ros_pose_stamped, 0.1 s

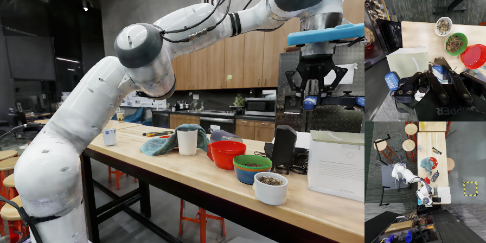R 423 -531 251, 1 4 -100, 13 99 4, 32. Camera -186 -469 288, 85 50 -16, 50 -87 -4
pose: {position: {x: 0.4227, y: -0.5308, z: 0.2514}, orientation: {x: 0.067, y: 0.997, z: 0.021, w: 0.005}}
gripper: {position: 0.0321}

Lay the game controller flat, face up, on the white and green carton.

pose: {position: {x: 0.4202, y: -0.5587, z: 0.2042}, orientation: {x: 0.120, y: 0.993, z: 0.000, w: 0.001}}
gripper: {position: 0.0000}
